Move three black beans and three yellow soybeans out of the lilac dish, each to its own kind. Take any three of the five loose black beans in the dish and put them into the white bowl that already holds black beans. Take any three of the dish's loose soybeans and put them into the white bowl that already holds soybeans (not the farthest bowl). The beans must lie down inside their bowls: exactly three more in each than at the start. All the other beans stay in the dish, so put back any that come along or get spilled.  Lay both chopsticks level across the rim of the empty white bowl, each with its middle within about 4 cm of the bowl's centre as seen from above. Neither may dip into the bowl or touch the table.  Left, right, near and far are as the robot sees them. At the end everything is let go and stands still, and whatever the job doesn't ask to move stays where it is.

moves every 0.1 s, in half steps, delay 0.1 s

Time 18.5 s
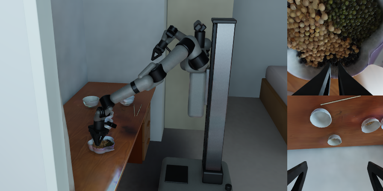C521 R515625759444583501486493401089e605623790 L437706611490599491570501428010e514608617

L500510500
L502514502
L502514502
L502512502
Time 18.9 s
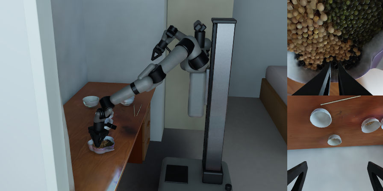C521 R515625759444583501486493401089e605623790 L437708611489599491570501428010e513609618

L500506502
hold
hold
hold
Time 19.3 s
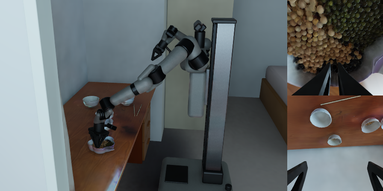C521 R515625759444583501486493401089e605623790 L437709611490599491570501428010e513610619

hold
L500502500
L500504498
L500508500
L502510500
L502508502500502498496
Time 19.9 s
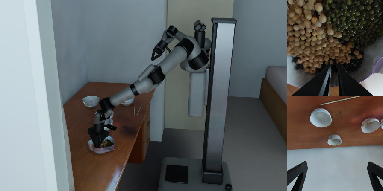C521 R515625759444583501486493401089e605623790 L437710611489599491570501428010e513611620

L500504502
L502504502
L503504504
L502502502
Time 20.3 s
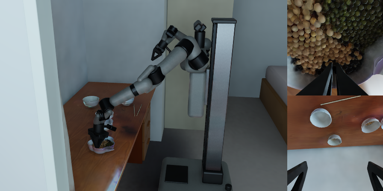C521 R515625759444583501486493401089e605623790 L437710611490599490569500428005e512611620

L502502502
L502500502
L502496502
L502486498
L500478500
L497458494
L495440491
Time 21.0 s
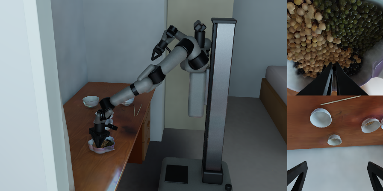C521 R515625759444583501486493401089e605623790 L439710613492599492568500427005e513610619

L488424486497496505500
L489424483497496505500
L492450487
L494476487
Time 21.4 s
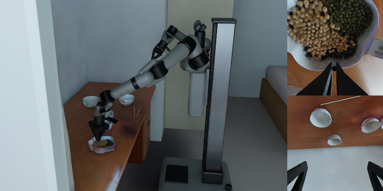C521 R515625759444583501486493401089e605623790 L438698612490599492568500427005e515603615

L497492492
L501496494
L501496494
L499494492
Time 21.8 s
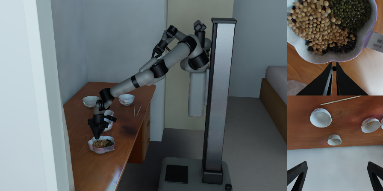C521 R515625759444583501486493401089e605623790 L437697612490599491568501427005e516602615

L499494492
L499496496
L499498496
hold
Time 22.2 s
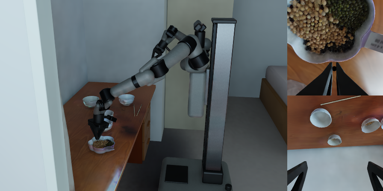C521 R515625759444583501486493401089e605623790 L438697611490599490569500428005e516601614

hold
hold
L500494528
L501488557
L500480591
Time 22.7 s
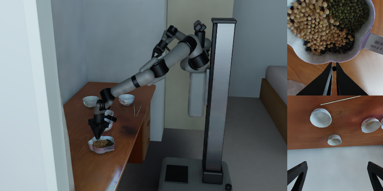C521 R515625759444583501486493401089e605623790 L439697615491599490570499428005e516600614

L496472608
L498474616
L498478620
L501486625
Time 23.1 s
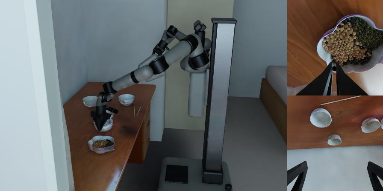C521 R515625759444583501486493401089e605623790 L438693633490599490570499429005e516597616

L504492627
L503498625
L503504625
L504514619
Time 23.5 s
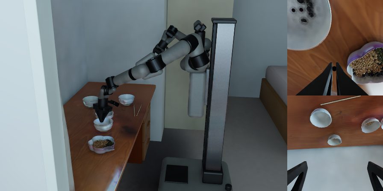C521 R515625759444583501486493401089e605623790 L439692656490599490570500429005e513598622

L507520612
L506542580
L504560550
L500570516
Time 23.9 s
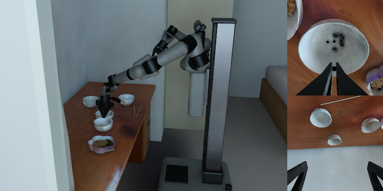C521 R515625759444583501486493401089e605623790 L440696675490599491569500427005e509603632

L499570506
L499550508
L500536512
L498516512
